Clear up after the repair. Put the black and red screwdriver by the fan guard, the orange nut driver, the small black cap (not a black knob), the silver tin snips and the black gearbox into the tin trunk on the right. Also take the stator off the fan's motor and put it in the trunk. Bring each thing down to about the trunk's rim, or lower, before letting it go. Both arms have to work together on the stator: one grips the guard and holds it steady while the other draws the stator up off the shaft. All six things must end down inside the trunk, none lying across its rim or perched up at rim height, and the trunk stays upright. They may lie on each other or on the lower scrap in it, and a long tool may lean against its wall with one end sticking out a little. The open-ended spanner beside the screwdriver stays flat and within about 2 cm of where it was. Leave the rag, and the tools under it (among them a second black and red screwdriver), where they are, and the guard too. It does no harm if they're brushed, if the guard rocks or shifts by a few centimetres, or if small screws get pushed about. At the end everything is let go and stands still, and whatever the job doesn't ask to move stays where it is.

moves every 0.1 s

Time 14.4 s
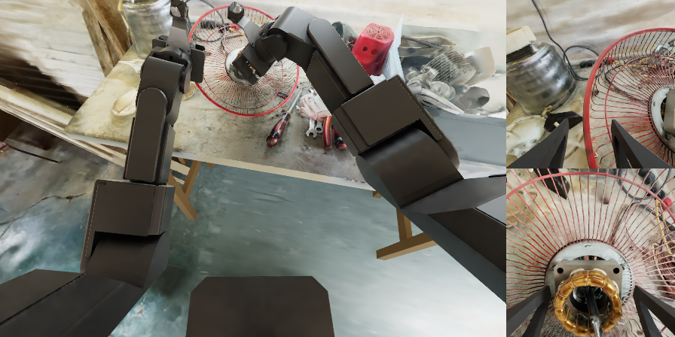C560 R494588380455572553557478579086e564569296 L462576378505528596597522489044e437595264

R497501499 L498499502
R499500500
hold
R500500500500500500460 L500500500500500499460
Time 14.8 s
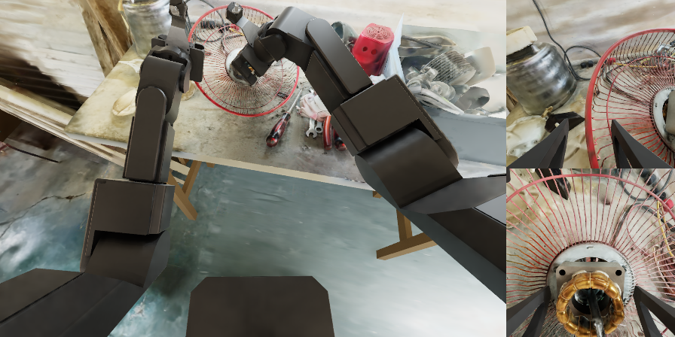C560 R494588380455572553556477579078e564569296 L461576378505528596597522489036e437595264

R500500500500500500460 L500500500500500499460
R500500500500500500460 L500500500500500500472
R502500501500500500460 L503501499500501501488
R504501501499501500460 L505503497500501500492
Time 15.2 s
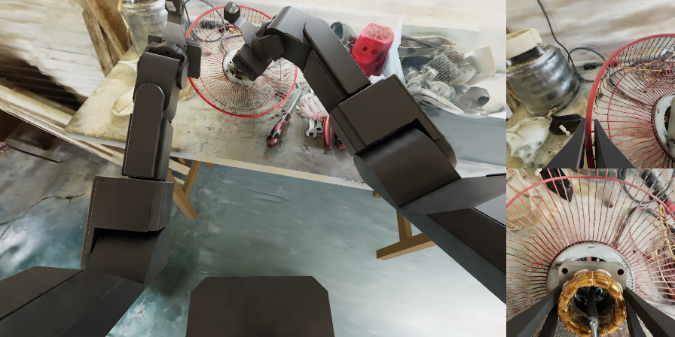C560 R492588379454572552556477580061e563569296 L460574379503527596597521491009e437595265

R503501501499501500460 L504503497500501500492
R503501501 L504504498500501501492
R502501501 L504504498
R502501501 L504504498
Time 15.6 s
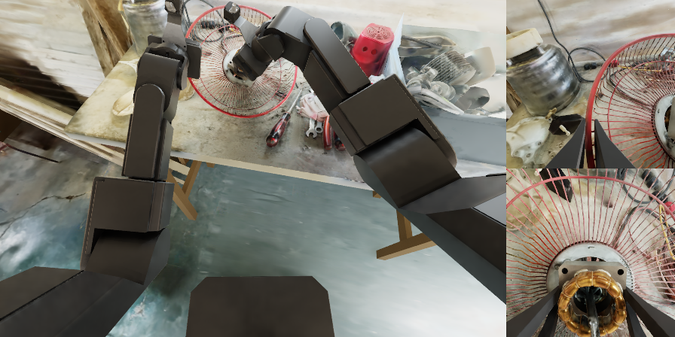C560 R492588379455572552556477580061e563569296 L459574379503527596597521491009e437595265

R502501501 L504504498
R502502501 L504504498
R502502501 L504504498
R502502501 L504504498
R502502501 L504504498
R502502501 L504504498
R502501501 L504504498
R502502501 L504504498
R502502501 L504504498
R502502501 L504504498
R502502501 L504504498
R503500500 L504504498
R504498499 L504504498
R506493497 L504504498
R508488494 L504504498
R512478492 L503503498
